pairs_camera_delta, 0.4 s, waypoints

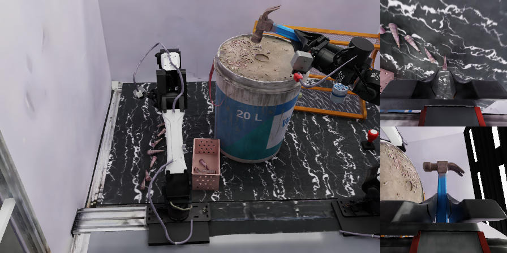R 294 -250 1078, -76 -56 32, 22 -70 -68, 25. L -102 -45 1513, -36 82 45, -40 -57 72, 31. Camera 997, 0 -76 -65

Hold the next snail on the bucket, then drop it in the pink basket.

R: rotation rx=-0.1 ry=+0.0 rz=-0.2 grip=-25 | L: position x=+1 y=+27 z=+25 rotation rx=+0.1 ry=+0.3 rz=+0.3 grip=+1
